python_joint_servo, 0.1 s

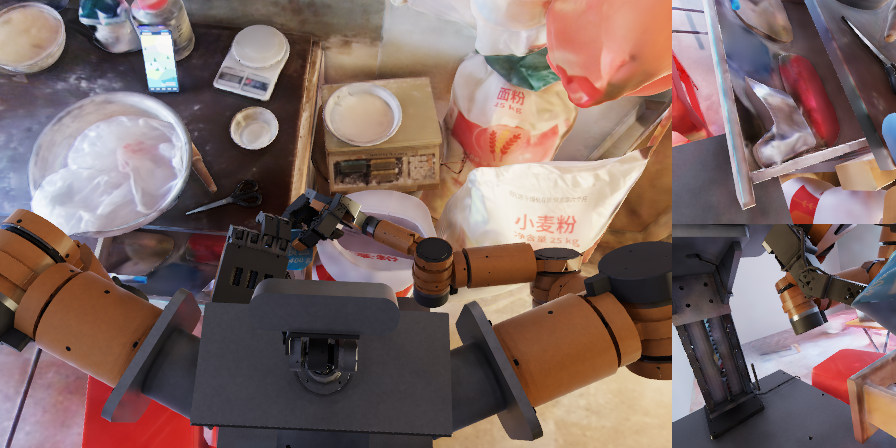R joints 126 -92 15 82 -29 -41 -37, 217 91 90, -80 59 -9, -40 -43 81, 11, tips -94 -80 142, -101 -118 141, -65 -116 132, -37 -90 43, -18 -109 36. L joints -78 -107 -14 78 -57 89 -72, 200 134 94, 43 7 -90, 82 38 42, 77, tips -95 70 153, -123 148 150, -97 167 152, -37 90 43, -18 109 35. Camera -153 -10 1214, 35 1 -94, 4 -100 1
right.servo_j([2.202, -1.614, 0.270, 1.433, -0.504, -0.713, -0.646])
right.gripper.move(0.011)
right.move_thumb(-0.094, -0.080, 0.142)
right.move_index(-0.101, -0.118, 0.141)
right.move_middle(-0.065, -0.116, 0.132)
right.move_ring(-0.037, -0.090, 0.043)
right.move_little(-0.018, -0.109, 0.036)
left.servo_j([-1.365, -1.868, -0.239, 1.366, -0.992, 1.552, -1.260])
left.gripper.move(0.077)
left.move_thumb(-0.095, 0.070, 0.153)
left.move_index(-0.123, 0.148, 0.150)
left.move_middle(-0.097, 0.167, 0.152)
left.move_ring(-0.037, 0.090, 0.043)
left.move_little(-0.018, 0.109, 0.035)

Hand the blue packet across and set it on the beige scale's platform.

right.gripper.move(0.000)
right.move_thumb(-0.095, -0.080, 0.143)
left.servo_j([-1.362, -1.874, -0.236, 1.358, -0.988, 1.555, -1.262])
left.gripper.move(0.085)
left.move_thumb(-0.095, 0.067, 0.155)
left.move_index(-0.128, 0.155, 0.151)
left.move_middle(-0.104, 0.175, 0.150)
left.move_ring(-0.036, 0.090, 0.043)
left.move_little(-0.019, 0.109, 0.034)
